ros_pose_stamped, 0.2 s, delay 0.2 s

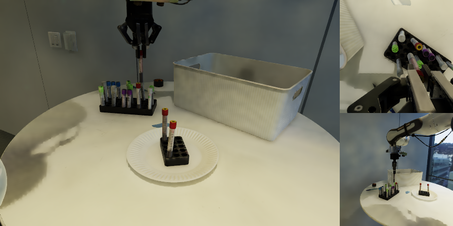R 579 6 197, -2 -1 -100, -75 66 1, 15. Camera -57 -355 346, 83 34 -44, 39 -92 3
pose: {position: {x: 0.5788, y: 0.0063, z: 0.1969}, orientation: {x: 0.414, y: -0.910, z: 0.002, w: 0.014}}
gripper: {position: 0.0154}

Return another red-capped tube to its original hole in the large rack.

pose: {position: {x: 0.5869, y: 0.0128, z: 0.1543}, orientation: {x: 0.419, y: -0.908, z: -0.001, w: 0.001}}
gripper: {position: 0.0000}
